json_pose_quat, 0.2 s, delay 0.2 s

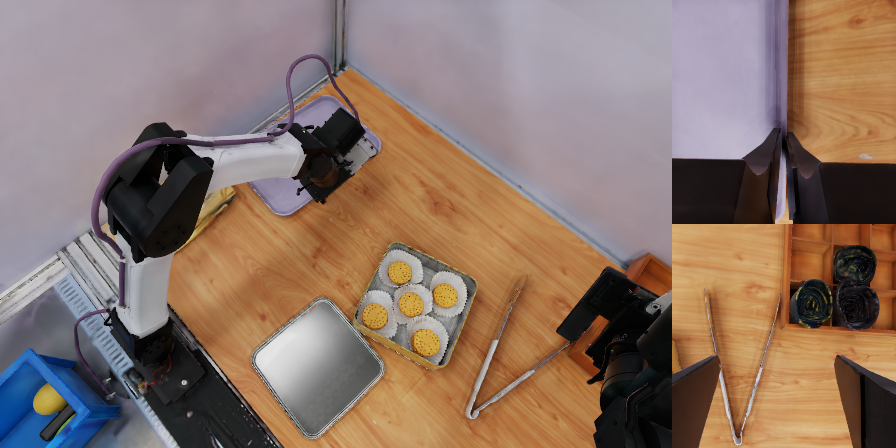R 468 -196 273, 82 -7 -57, 5 -98 19, 86. L 439 328 20, 37 13 -92, -10 -98 -18, 5. Camera 156 2 764, 31 30 -90, 71 -71 0
{"right": {"position": [0.468, -0.196, 0.273], "rotation": [0.072, 0.883, 0.067, 0.459], "gripper": 0.086}, "left": {"position": [0.439, 0.328, 0.020], "rotation": [0.081, -0.977, 0.067, -0.184], "gripper": 0.005}}

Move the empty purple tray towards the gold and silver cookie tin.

{"right": {"rotation": [0.073, 0.883, 0.066, 0.459]}, "left": {"position": [0.446, 0.282, 0.071], "rotation": [0.124, -0.968, 0.120, -0.181], "gripper": 0.000}}
